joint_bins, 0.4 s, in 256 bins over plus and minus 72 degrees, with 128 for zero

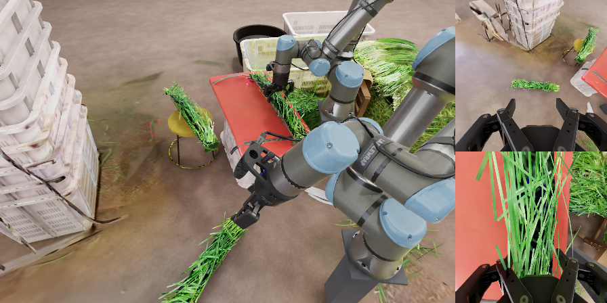R joints -76 -81 -154 -35 91 82, 286 -420 423, 0 0 -100, -93 -38 0, 88. L joints -47 -60 -125 -71 65 61, 412 407 710, 45 -19 -87, -36 -93 1, 88. Camera 406 787 1291, 8 -69 -72, -99 -11 0

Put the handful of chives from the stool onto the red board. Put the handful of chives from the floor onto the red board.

128 139 133 112 128 128 255 123 107 117 149 124 152 255
